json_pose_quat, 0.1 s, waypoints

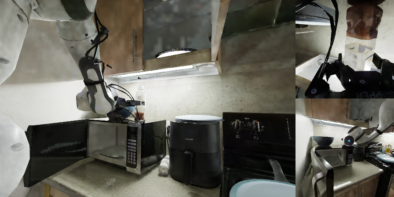R 722 126 387, 88 -47 1, 47 88 -2, 75. Camera -30 -286 359, 90 43 7, 43 -90 1
{"arm": {"position": [0.722, 0.126, 0.387], "rotation": [0.687, 0.164, 0.684, -0.182], "gripper": 0.075}}

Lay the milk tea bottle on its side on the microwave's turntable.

{"arm": {"position": [0.732, 0.130, 0.380], "rotation": [0.687, 0.165, 0.688, -0.167], "gripper": 0.027}}
